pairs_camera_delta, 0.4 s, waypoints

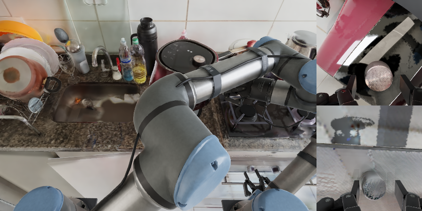R 445 323 929, -19 -77 61, -98 21 -4, 50. L 225 -89 706, -79 -26 56, -30 95 1, 60. Camera 751, -1 -64 -77

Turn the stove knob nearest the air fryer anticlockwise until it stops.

R: position x=-5 y=+1 z=+2 rotation rx=+2.5 ry=+10.1 rz=-8.2 grip=+1 | L: position x=+19 y=+15 z=-55 rotation rx=+0.0 ry=-0.1 rz=+0.0 grip=+21
